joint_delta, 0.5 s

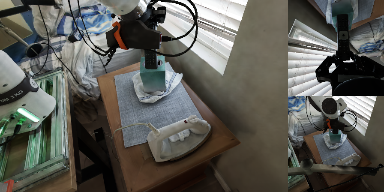R joints -7 -6 -11 -149 76 131 -131, 481 -14 335, 46 63 -63, -80 60 1, 51. Camera 295 -491 542, 16 65 -74, 91 -38 -14

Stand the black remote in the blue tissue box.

R498554479529538376404460
